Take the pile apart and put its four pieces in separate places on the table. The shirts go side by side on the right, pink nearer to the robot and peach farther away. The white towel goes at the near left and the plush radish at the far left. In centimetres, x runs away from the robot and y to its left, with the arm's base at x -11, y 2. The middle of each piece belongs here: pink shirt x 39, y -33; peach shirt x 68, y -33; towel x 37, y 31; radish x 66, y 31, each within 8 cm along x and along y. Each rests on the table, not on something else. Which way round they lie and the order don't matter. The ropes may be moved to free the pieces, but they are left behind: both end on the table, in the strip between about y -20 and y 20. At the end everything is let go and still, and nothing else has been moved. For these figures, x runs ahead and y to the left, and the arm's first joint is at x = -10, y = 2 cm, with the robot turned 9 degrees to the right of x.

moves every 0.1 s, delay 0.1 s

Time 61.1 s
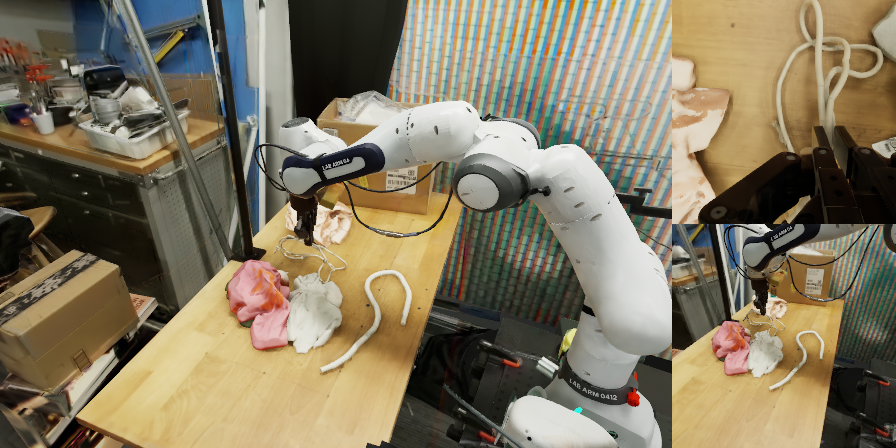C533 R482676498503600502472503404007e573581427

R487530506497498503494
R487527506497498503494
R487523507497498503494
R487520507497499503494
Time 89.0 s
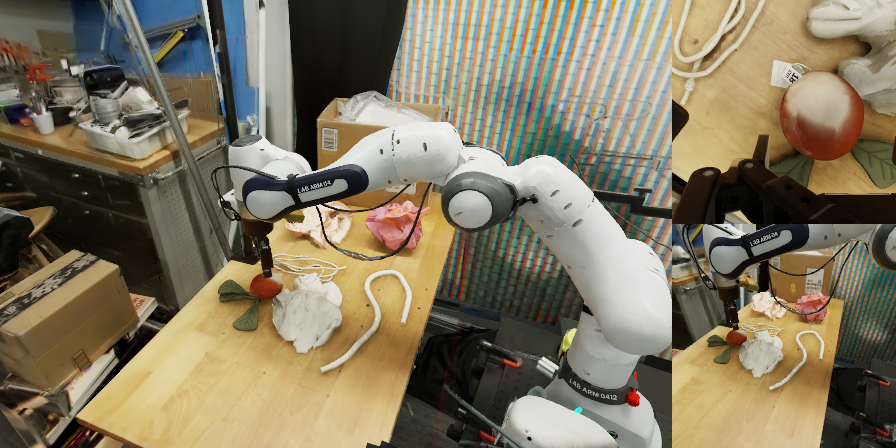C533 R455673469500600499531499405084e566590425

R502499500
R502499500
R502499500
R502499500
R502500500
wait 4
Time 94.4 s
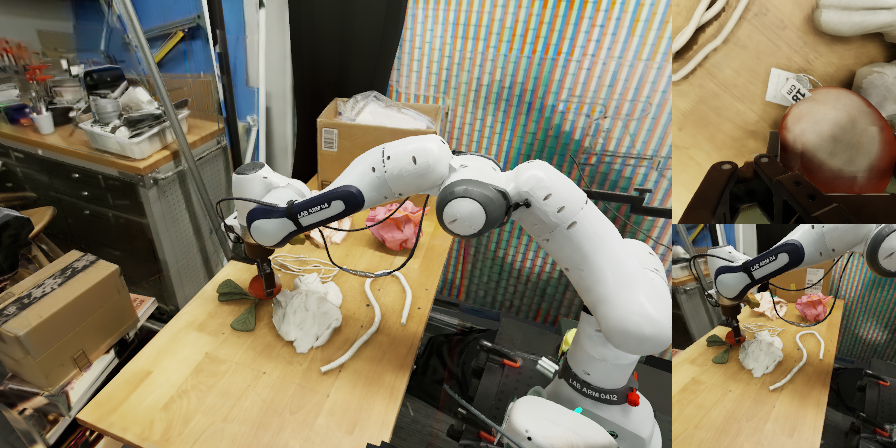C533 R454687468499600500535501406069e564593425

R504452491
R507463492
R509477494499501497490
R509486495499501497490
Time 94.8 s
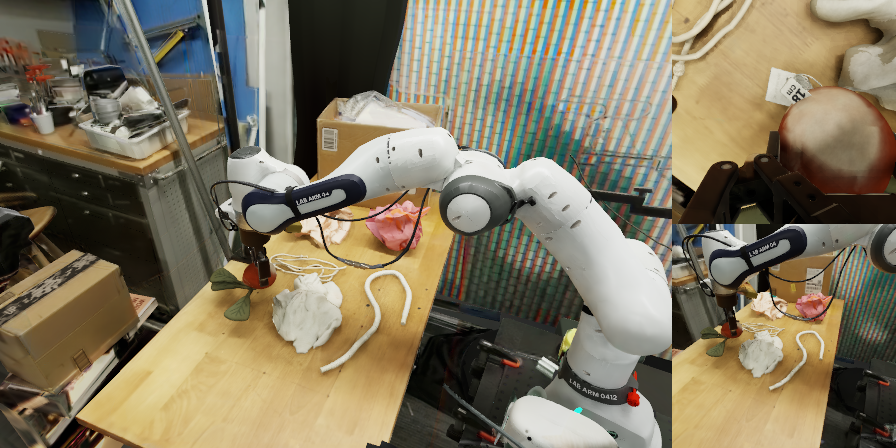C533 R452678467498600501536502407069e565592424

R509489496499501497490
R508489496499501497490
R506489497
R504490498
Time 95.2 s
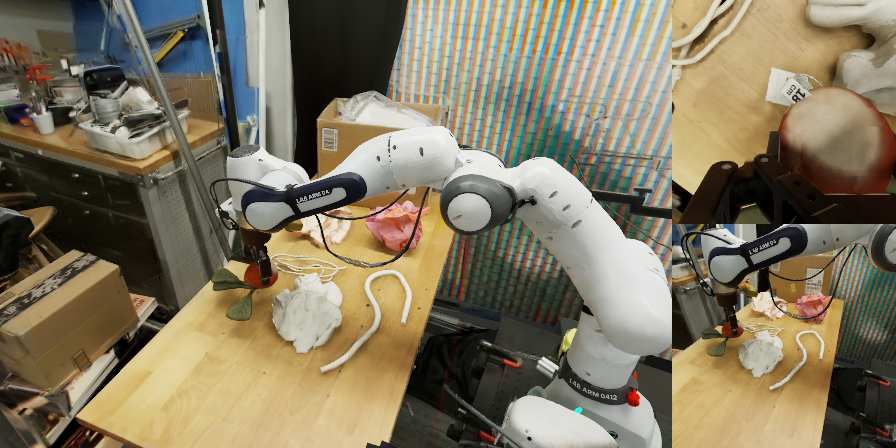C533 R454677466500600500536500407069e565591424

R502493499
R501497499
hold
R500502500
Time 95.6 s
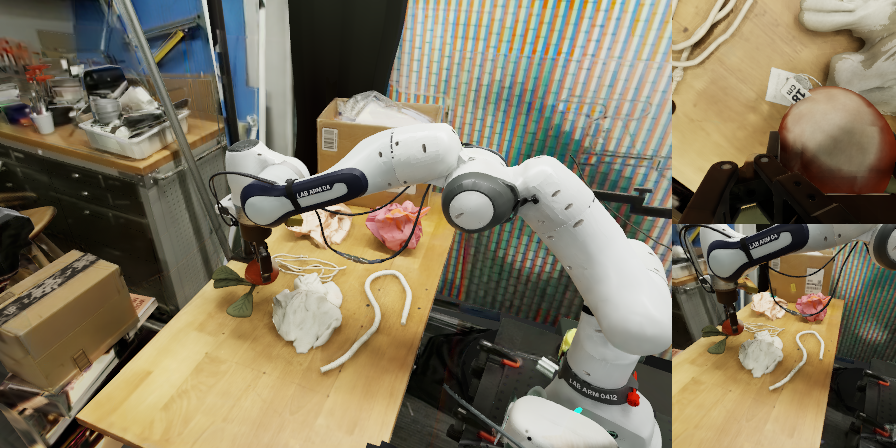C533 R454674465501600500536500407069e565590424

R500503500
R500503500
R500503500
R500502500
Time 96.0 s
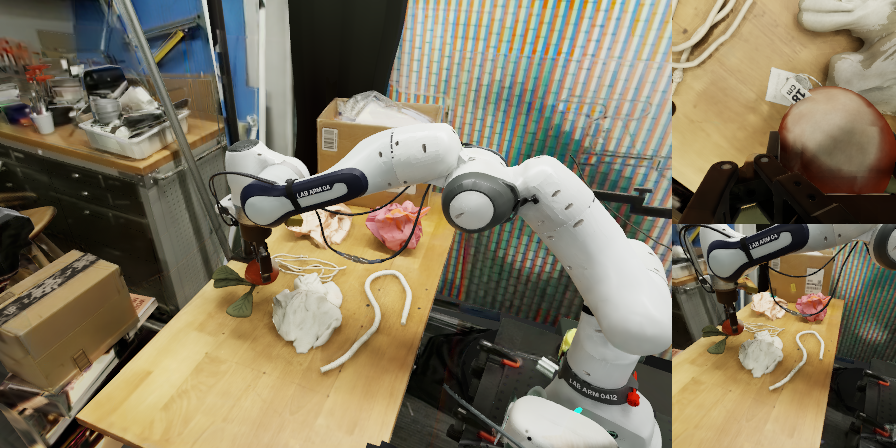C533 R454674465501600500535500406069e565590424

R500502500
R500502501
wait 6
R496501485500504501490
R493501471500508501490
R491501460500511501490
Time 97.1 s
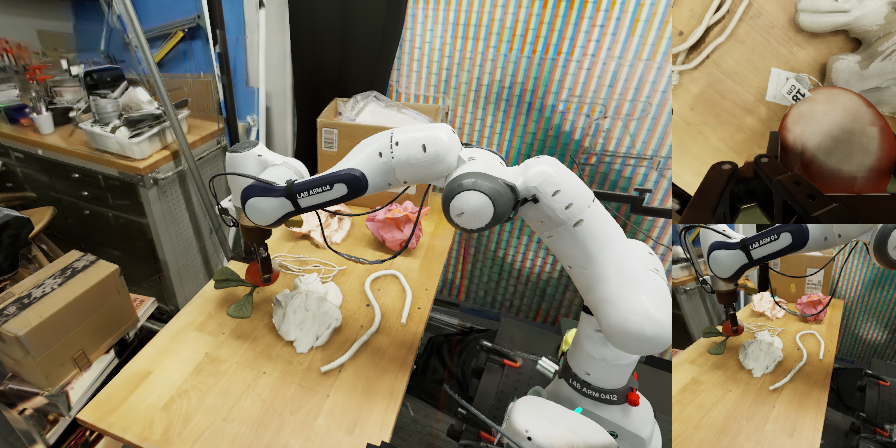C533 R454675463501600499532499405069e565590423

R490500453501512501490
R490498451501513501490
R492496453501513501490
R494495454501514501490
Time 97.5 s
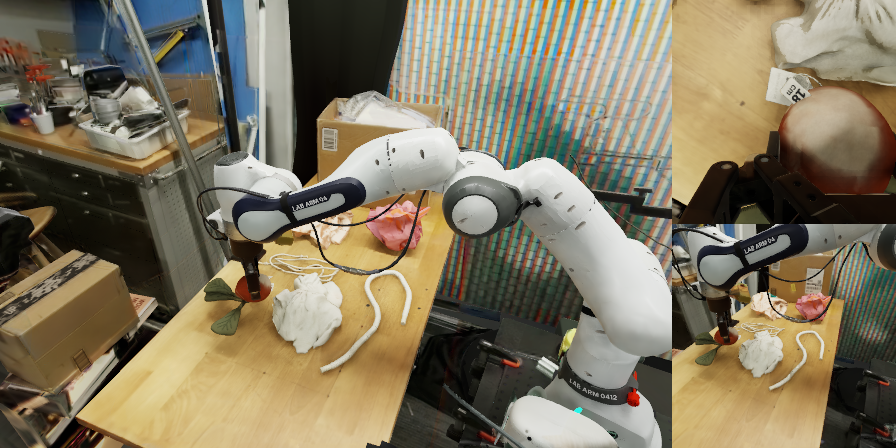C533 R450677449501600499520499402069e563590418

R494495455501514501490
R495495457501514500490
R495496456501514500490
R494496455501515500490
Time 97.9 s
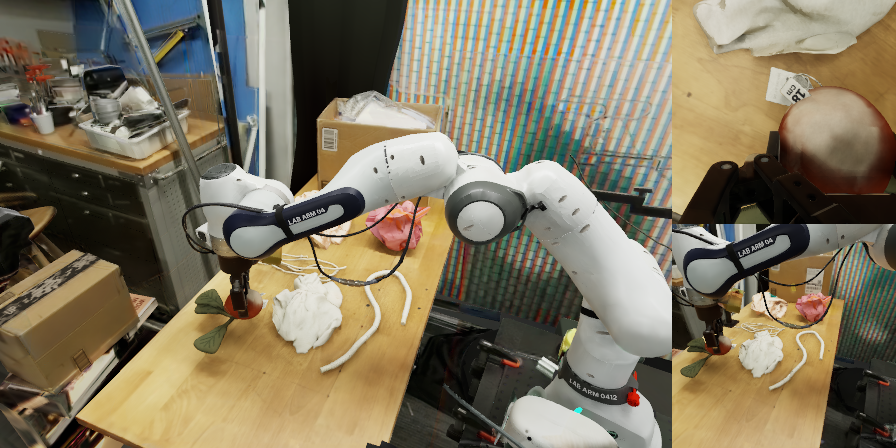C533 R447677435500600499507499400069e562589413

R495497456501514500490
R494500456501514500490
R493504457501514500490
R493507460500513500490
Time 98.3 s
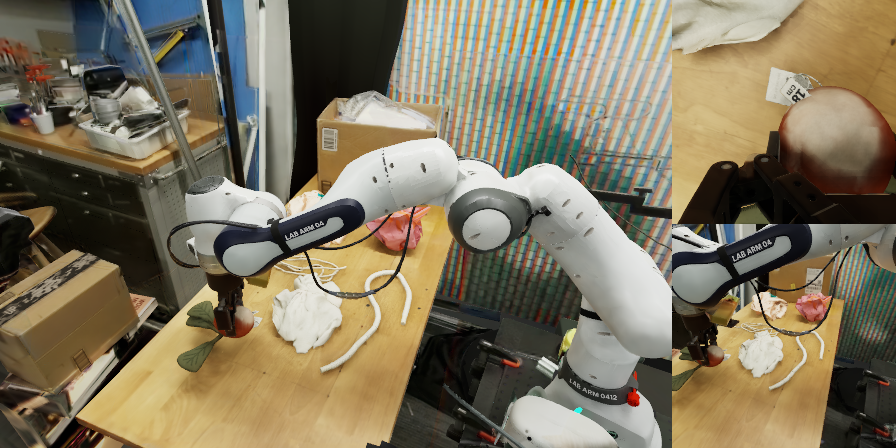C533 R444677421500600500493500400069e561590408

R492515467500509500490
R491520475500506500490
R490521482500503501490
R488519487
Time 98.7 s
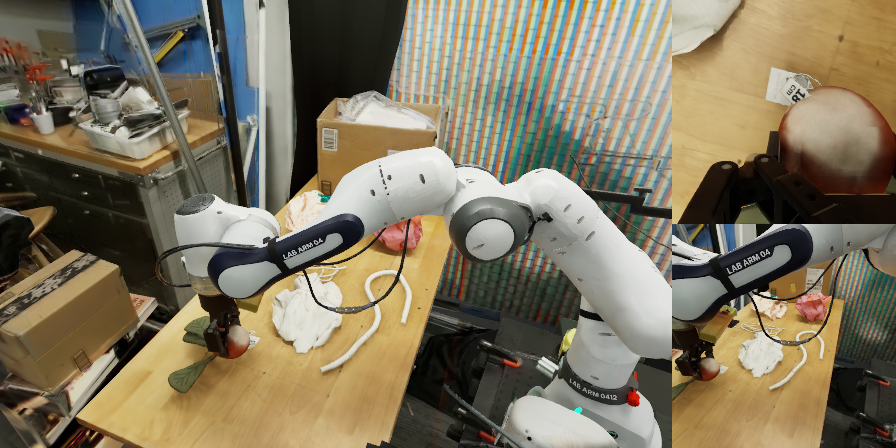C533 R444682411502600500486500401069e559591404

R488516490
R488511491
R489507493
R490506495
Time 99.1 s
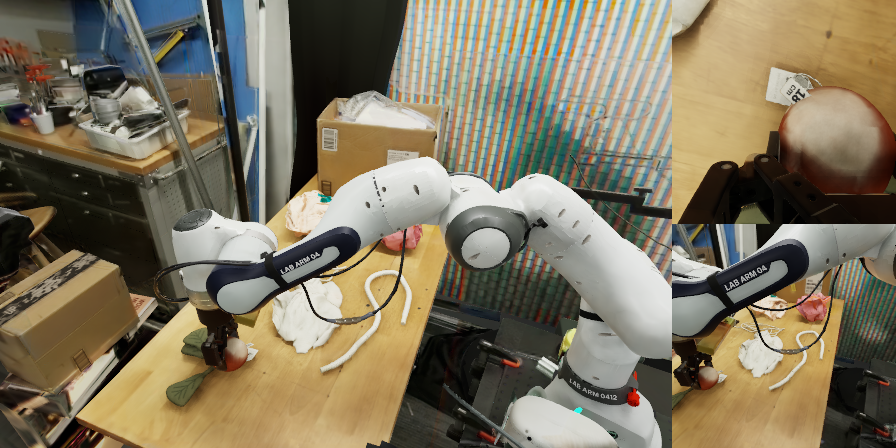C533 R443686409501600499486500401069e558594403

R491507497
R491508498
R492509498
R492507498
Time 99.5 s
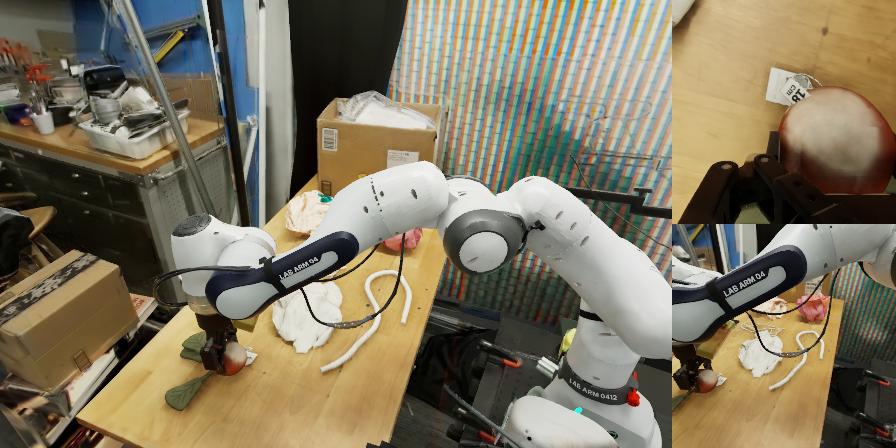C533 R442688408501600499486500401069e557595403

R493505498
R493504498501501501515
R493503498501501501515
R493503498501501501515
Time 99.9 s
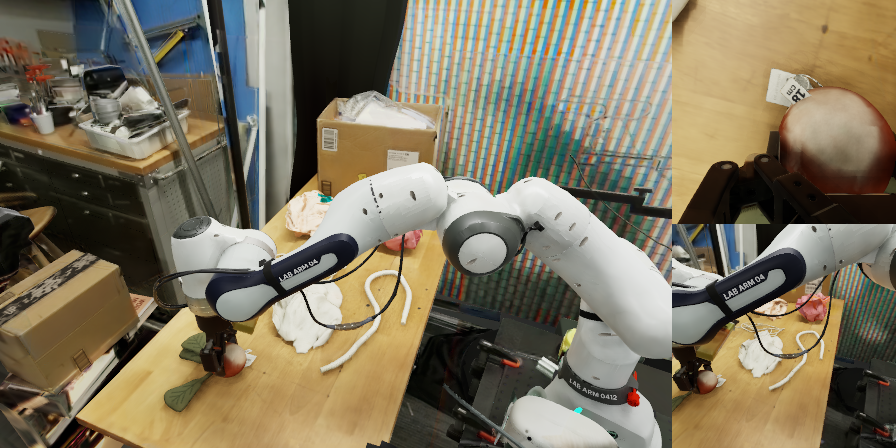C533 R442689408501600499486500401075e557596403

R494503499500501501509
R495502498
R496501498
R497499498
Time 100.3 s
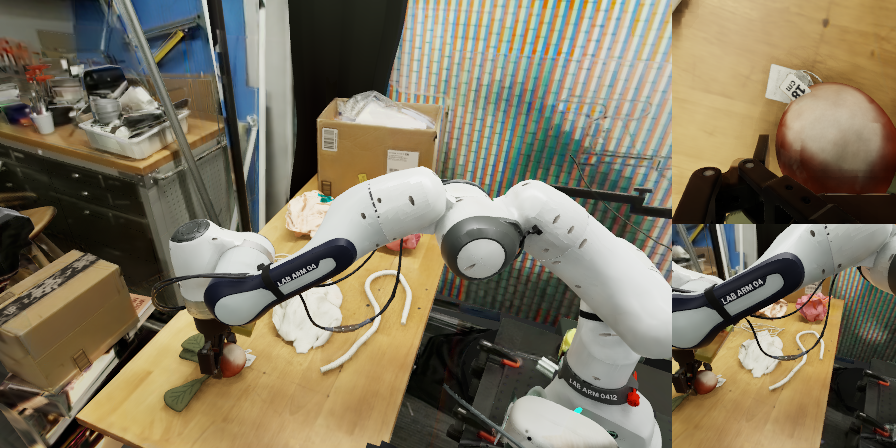C533 R441690408501600501485501401083e556597402

R499499499
hold
hold
hold
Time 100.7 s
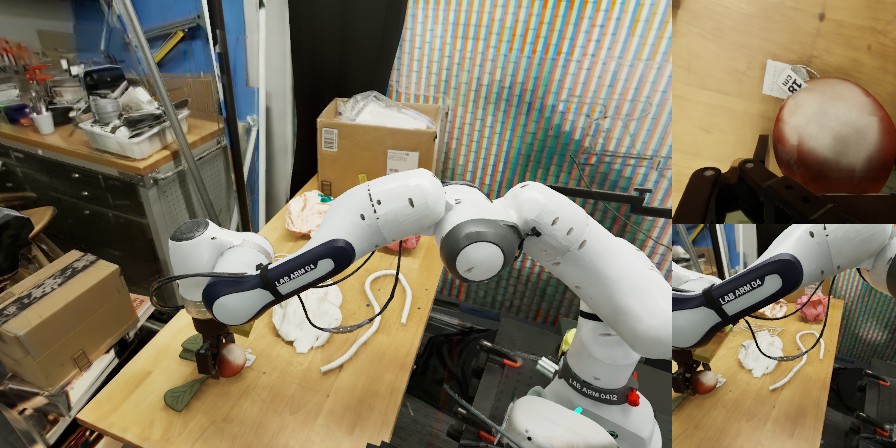C533 R440690408500600500484500401083e556597402

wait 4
R505476502
R509452504
R515442512500504500500
R523440519500508498500
R528456522500516497492
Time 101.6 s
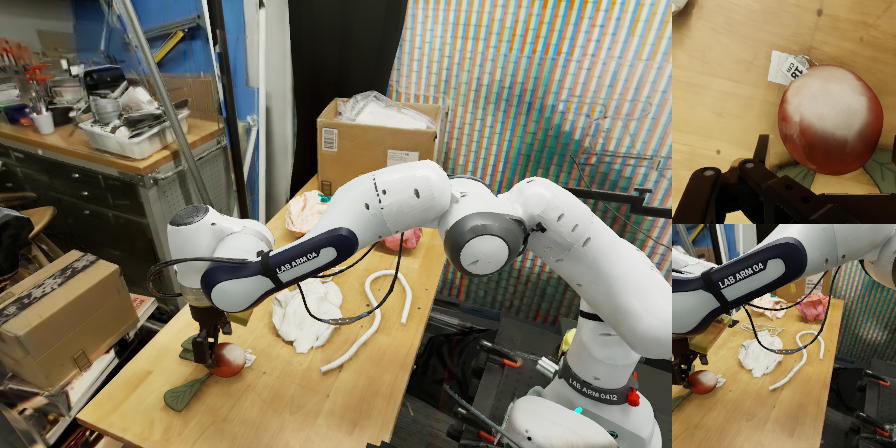C533 R439678410497600500482499402083e558593402

R530474522500523496492
R531490521500527496488
R531498520499528496495
R530501521499529497490
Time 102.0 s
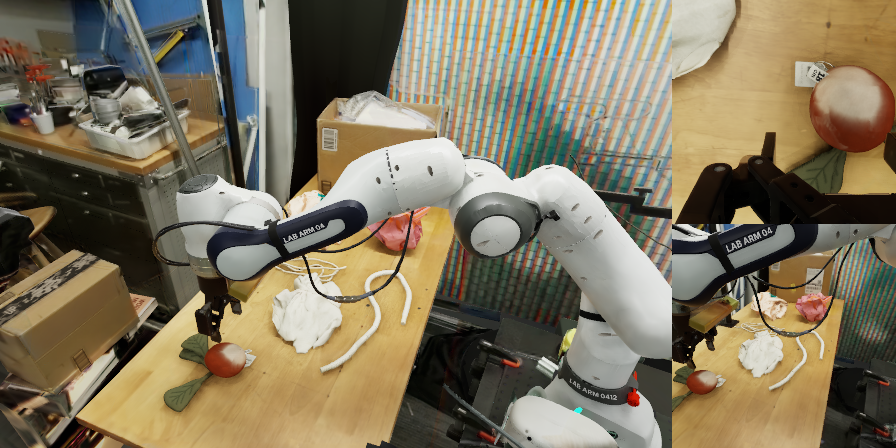C533 R444672417499600500460500408070e562586404

R529500523499530498495
R527500524500530499490
R527500523500530500495
R527500523500530500489
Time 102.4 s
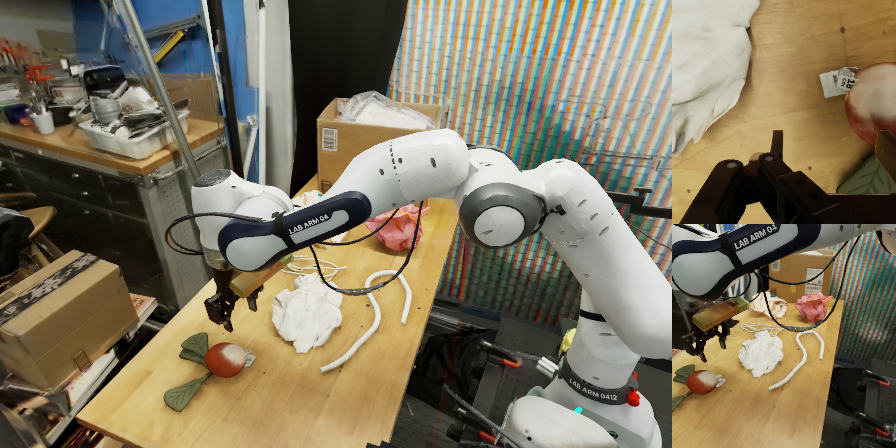C533 R450673425500600500435500424061e565582406

R527500522500530500493
R527500522500530500490
R527500521499529500495
R522499513499521500500
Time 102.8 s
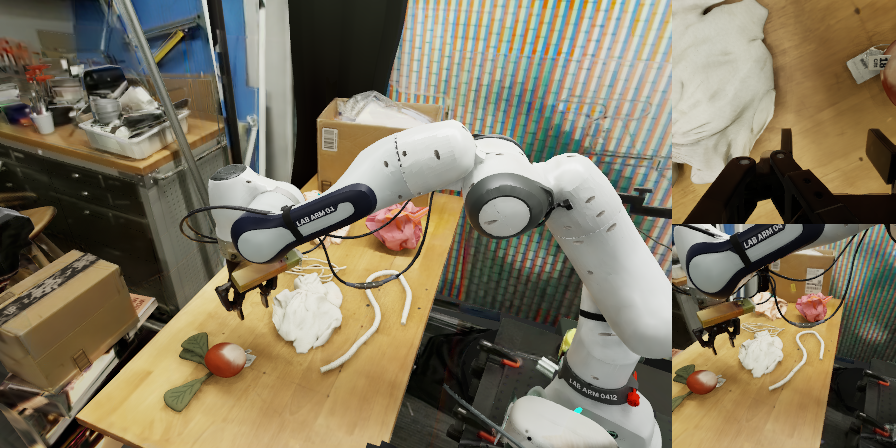C533 R455674433500600501416500446049e568579407

R520499511499519500495
R519499510500518500494
R518499509500518500495
R515499506500514500500
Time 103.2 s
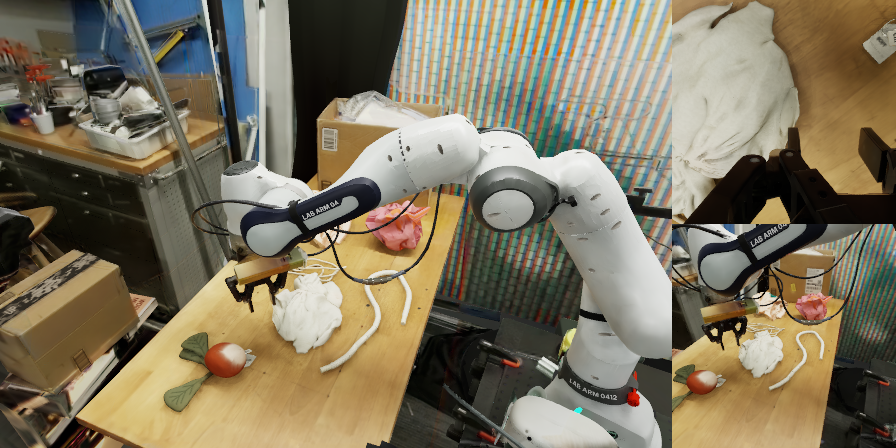C533 R459675437500600501408500462043e569576408

R514498504499512500495
R513498503499511500495
R512498503499510500500
R512498504499510500500
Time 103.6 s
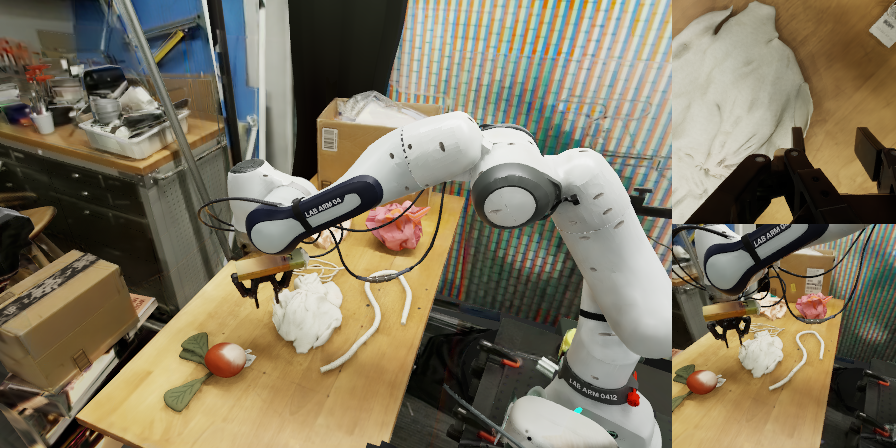C533 R461675440500600500404500472038e570575408

R512498504500510500500
R511498502500509500500
R510498500499507500500
R509498499499505500500
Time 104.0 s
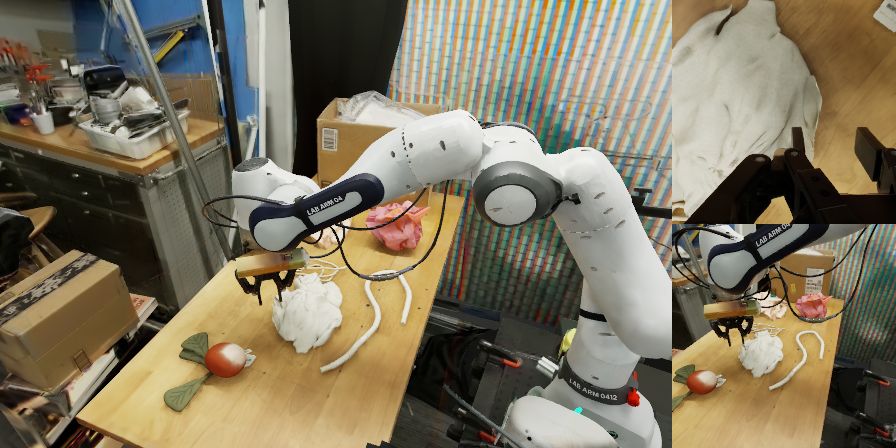C533 R462676442500600501402500479038e571575408

R508497498499504500500
R507497497
R507497496
R507497496
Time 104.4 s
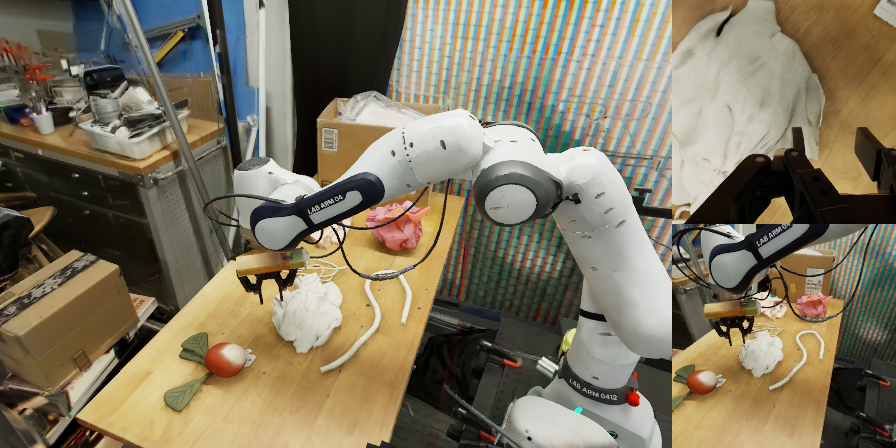C533 R463676442500600500402500482038e571574408

R507497496
R506497496
R504498496
R502499497
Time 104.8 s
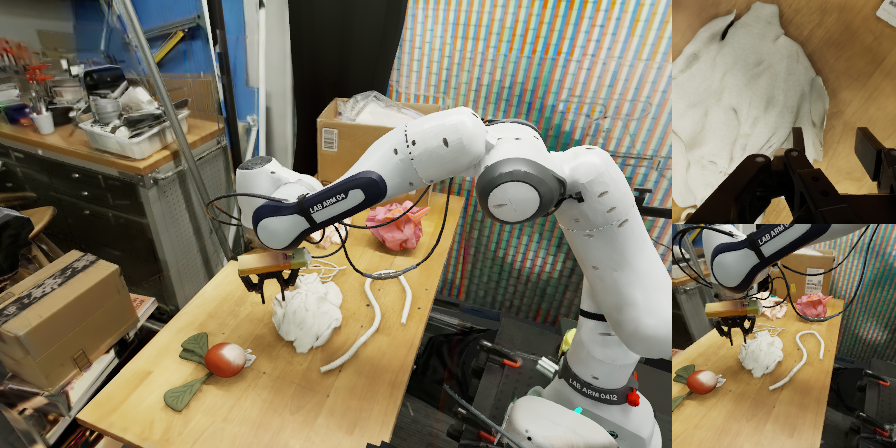C533 R464675442500600500401500483038e572573408

R500500498
hold
hold
R499501502
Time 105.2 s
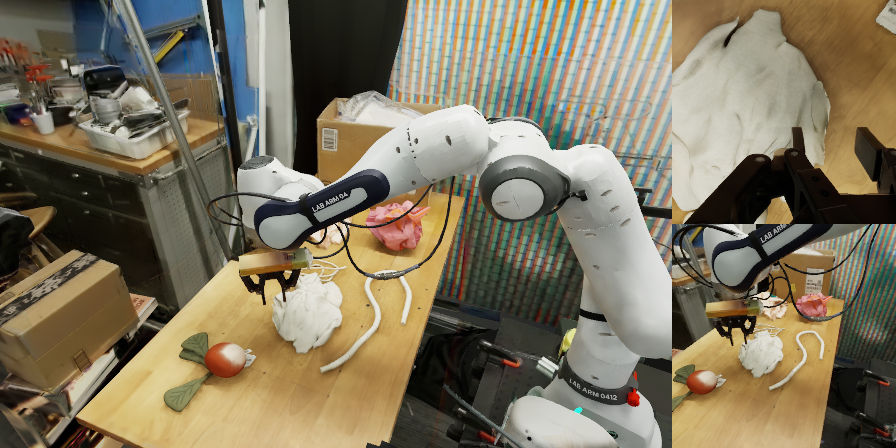C533 R465675441500600499401500483038e573573408

R499501502
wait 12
R499515501
R499525502
R500533502501501500500
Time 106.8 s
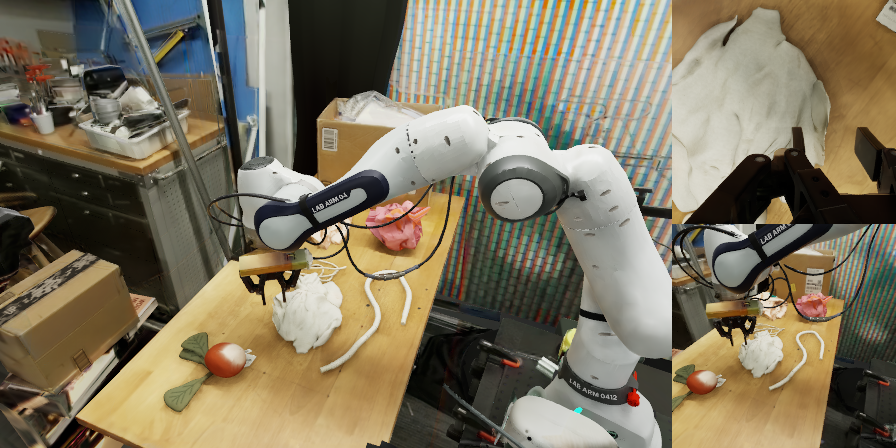C533 R464677441500600500401499483038e572574408

R501527501
R502523500
R502518500
R502515499
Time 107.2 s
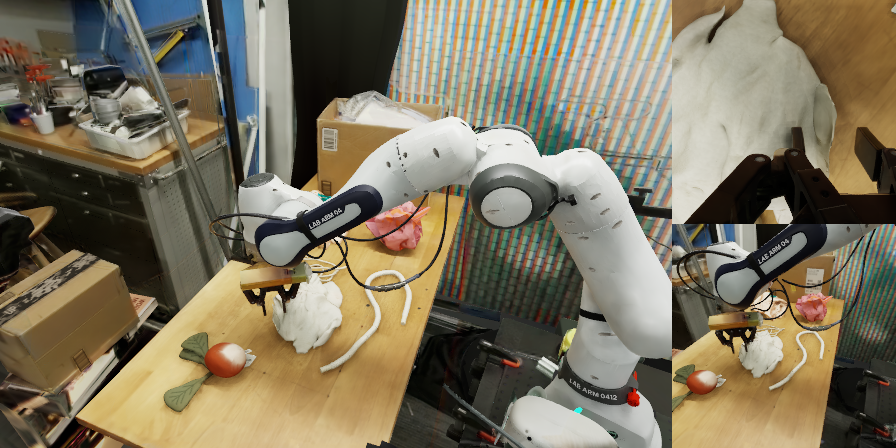C533 R464685442500600500401500483038e570576409

R503514499
R503513499
R504512499
R504511499
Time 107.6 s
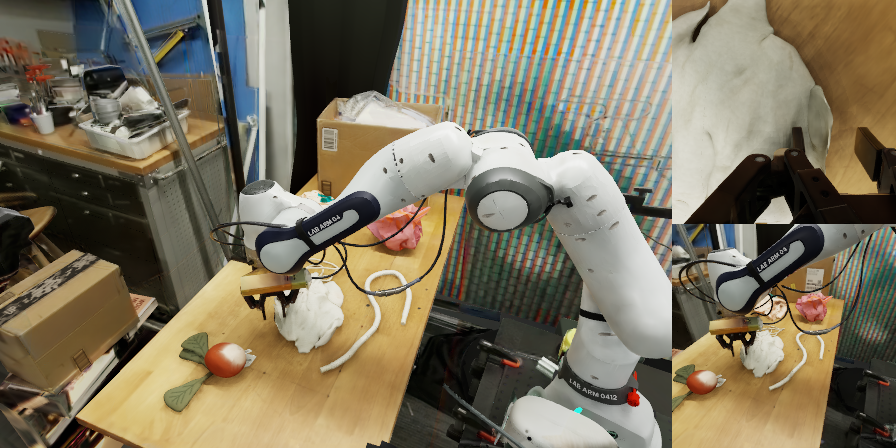C533 R463689442499600501401499483038e569578409

R504511499
R505513498
R505513498
R506513498
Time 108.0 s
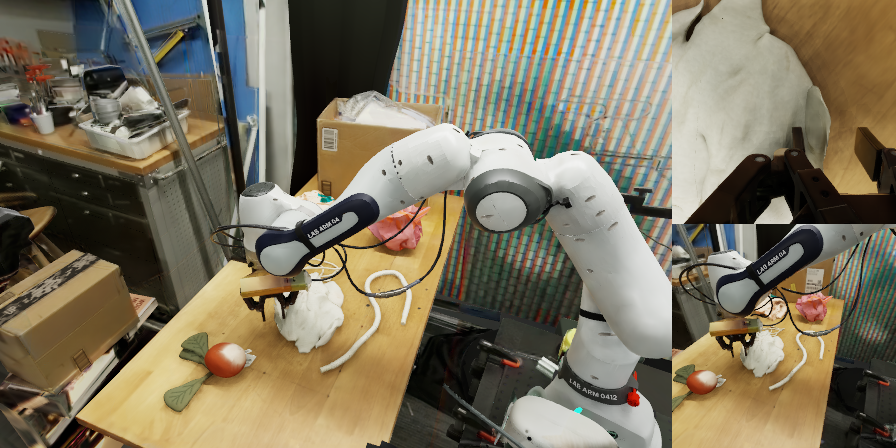C533 R463689442499600501401499483038e568578409

R507512499
R507512499499501498463
R507512499499501498463
R507512499499501498465
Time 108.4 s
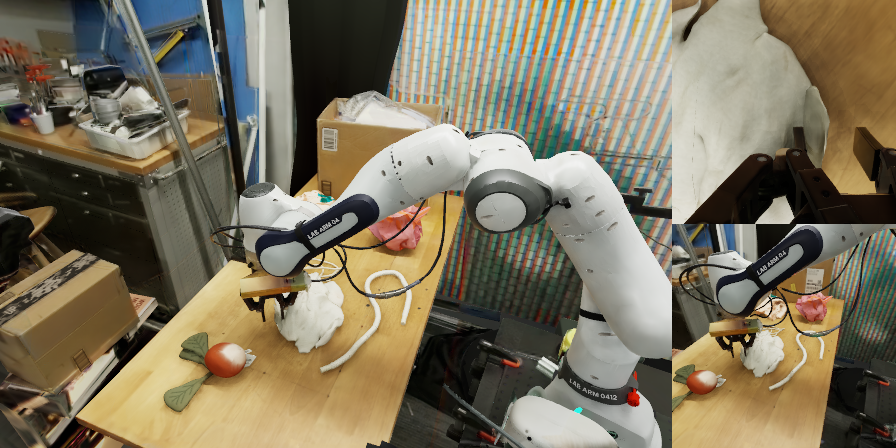C533 R463690442499600501401499483027e568578409

R505510498499501499474
R504508497499501499484
R503508496499501499493
R503507496499501499493
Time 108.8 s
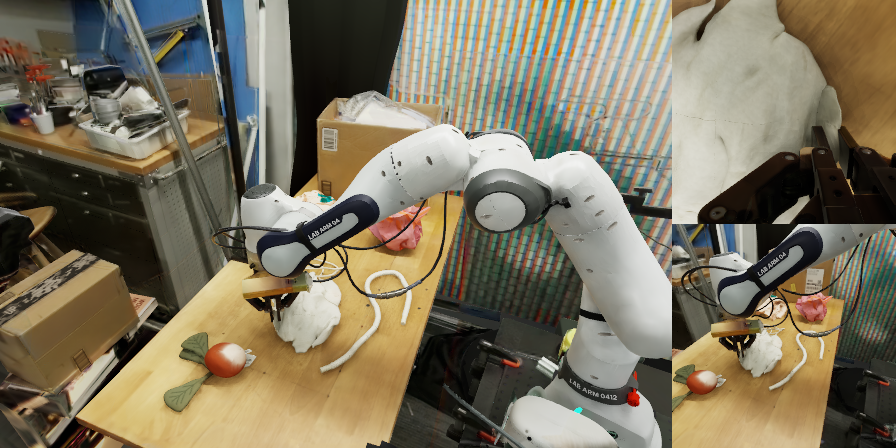C533 R464691443499600501401499484008e568578409

R503507496499501499493
R503507496
R503507496
R503507496
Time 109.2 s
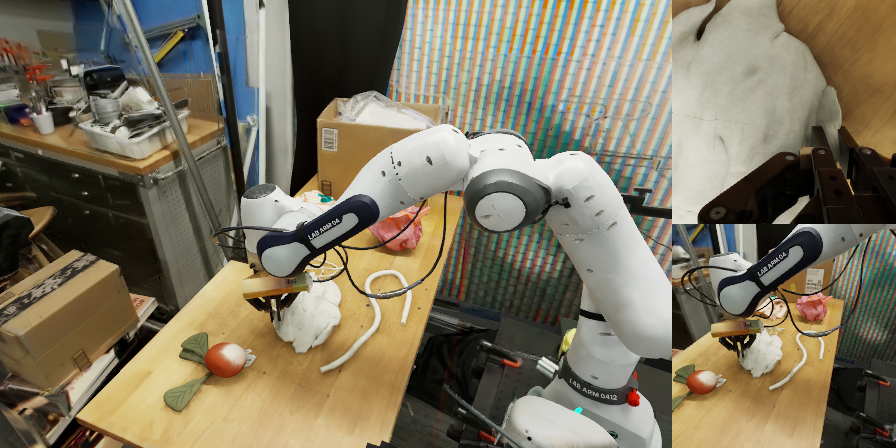C533 R464691443499600501401499484008e568578409

R503507496
R503507496
R503507496
R503507496
R503507496
R503507496
R503507496
R503507496
R503507496
R503491496
R503476496
R503459494499500499493
R505445493
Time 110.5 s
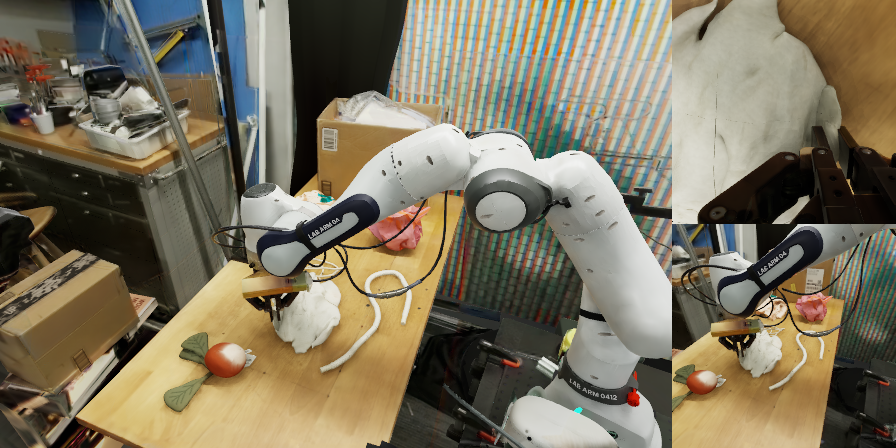C533 R463689443499600501401499484008e569577409

R508429488499495498493
R512419484499490498493
R515415480500486498493
R517414478500483498493
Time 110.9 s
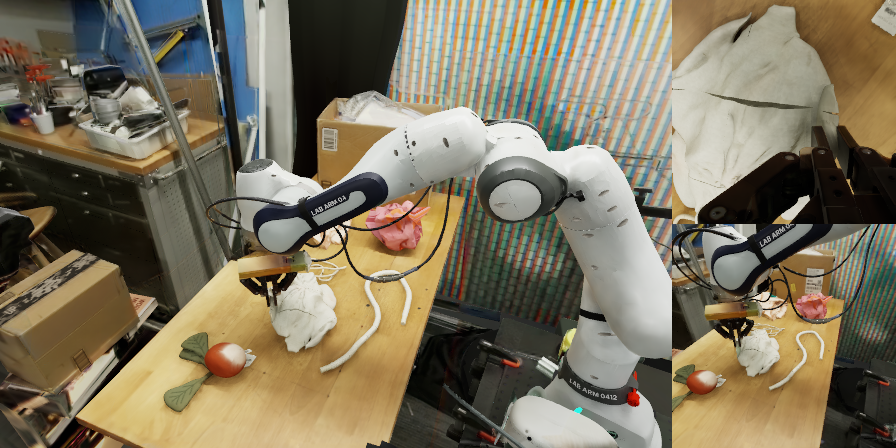C533 R463670439498600500402498478008e574572408

R518418478500482498493
R518422479501482498493
R516442485501486498493
R513461491501490498493
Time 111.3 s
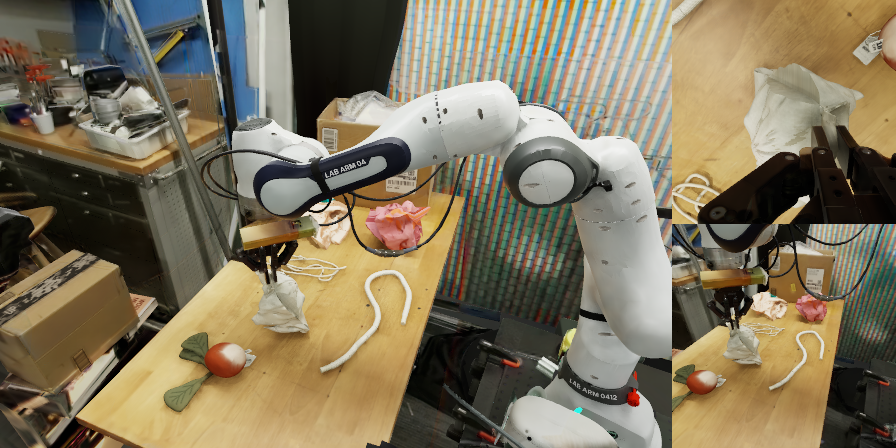C533 R466649433498600500407498464008e580565406

R510479496501494498493
R509489499501496497493
R508493500501496497493
R508493500500496497493
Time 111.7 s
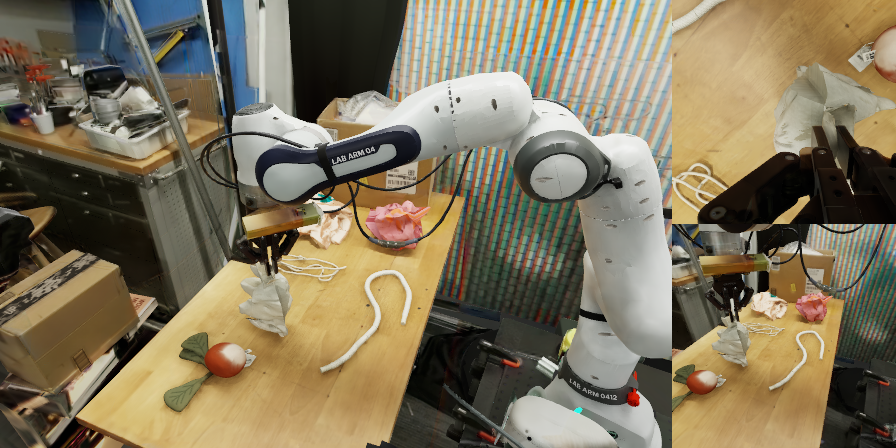C533 R467646432498600500408498462008e583563405

R507492499500497498493
R506492499500497498493
R505492500
R503492500
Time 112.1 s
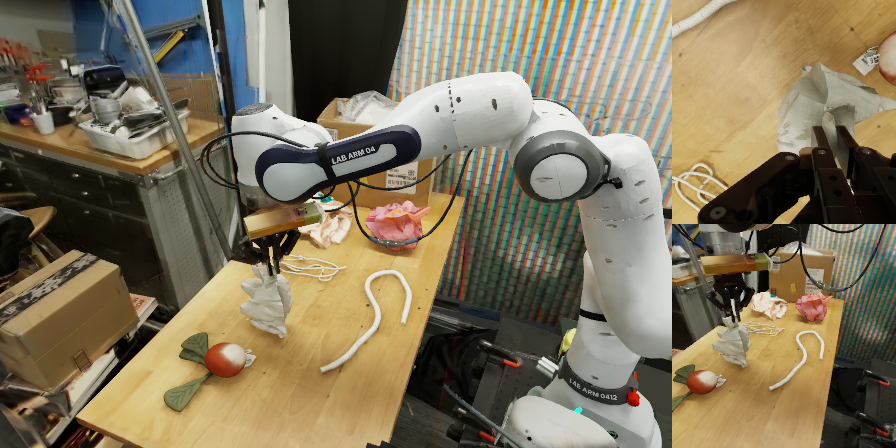C533 R468645432500600499408499460008e583563405

R503494500
R502497500
R502499501
hold
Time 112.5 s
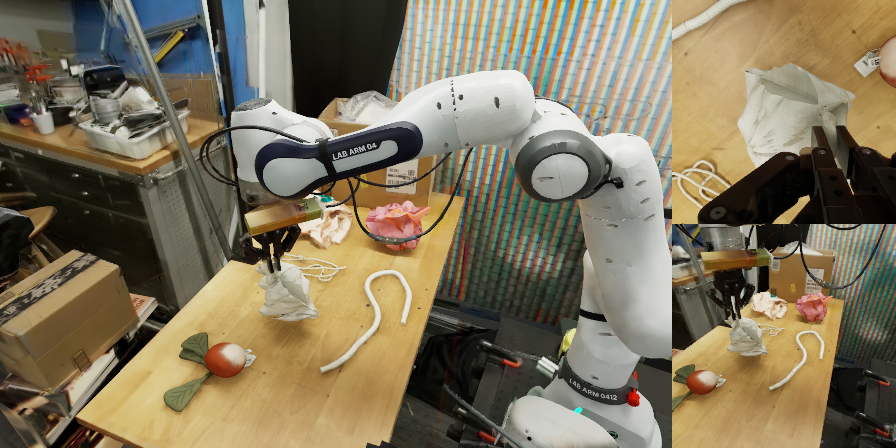C533 R468643432500600499409500459008e583563405

hold
hold
hold
hold
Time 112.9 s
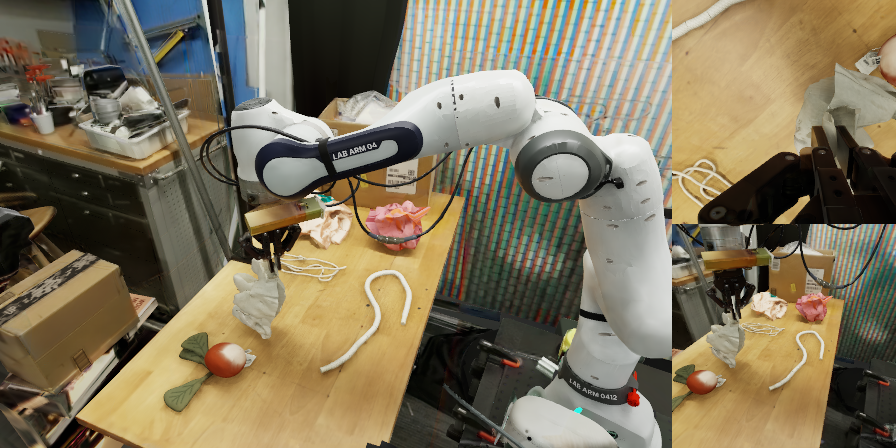C533 R468643432500600500409500459008e583563405

hold
hold
hold
hold
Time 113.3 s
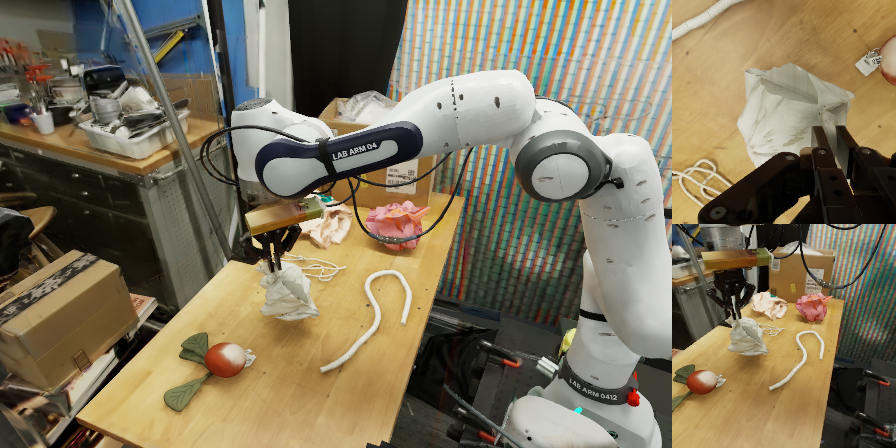C533 R468644432500600500409500459007e583563405

hold
hold
hold
hold
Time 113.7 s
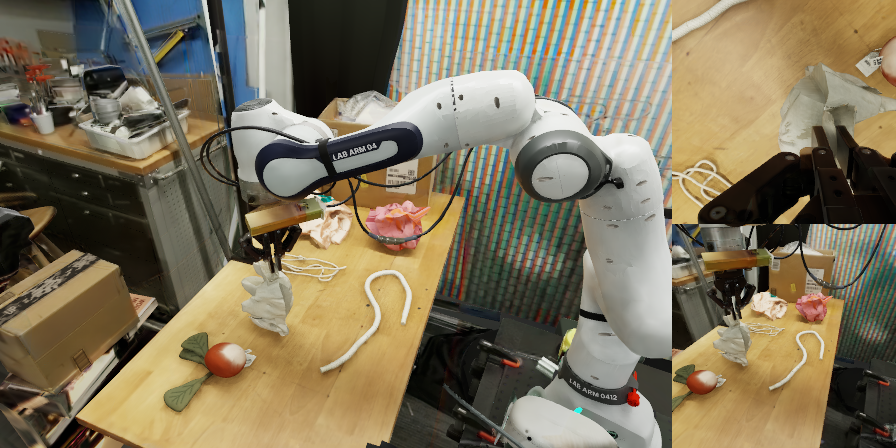C533 R468644432500600500409500459007e583563405

hold
hold
hold
hold
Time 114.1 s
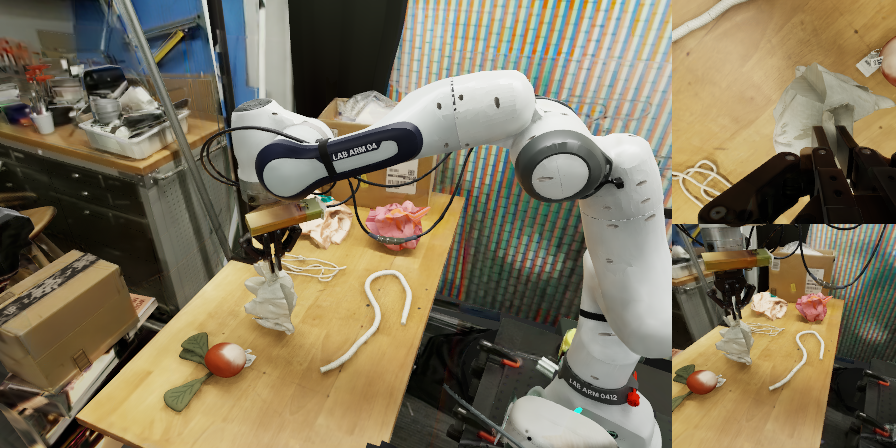C533 R469644432500600500409500459007e583563405

hold
hold
hold
hold
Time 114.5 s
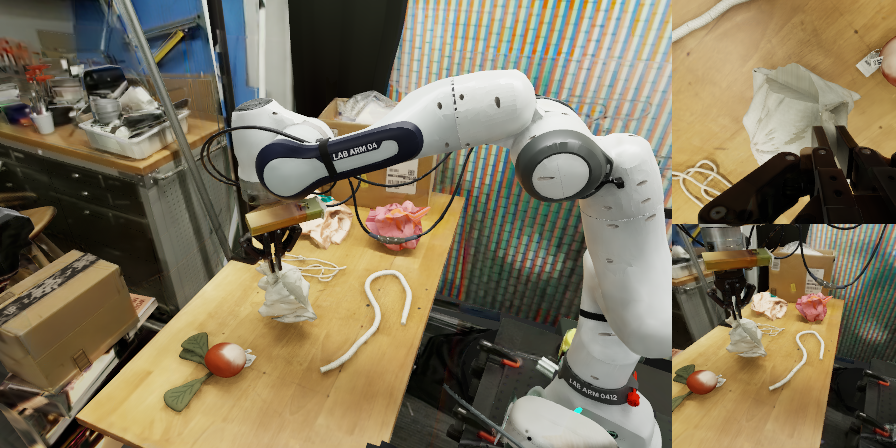C533 R469644432500600500409500459007e583563405

hold
hold
hold
hold
